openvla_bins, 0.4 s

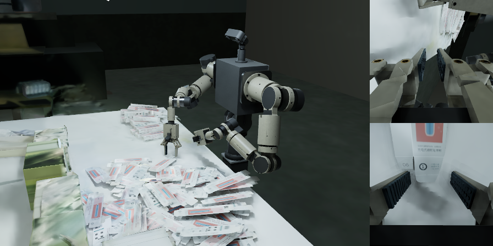R -80 183 1957, -1 98 18, -89 -9 45, 60. L 60 89 1902, -32 12 94, -26 -96 3, 17. Camera 861, 0 -94 -34

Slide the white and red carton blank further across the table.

129 131 129 131 130 127 176 128 128 128 128 128 128 60
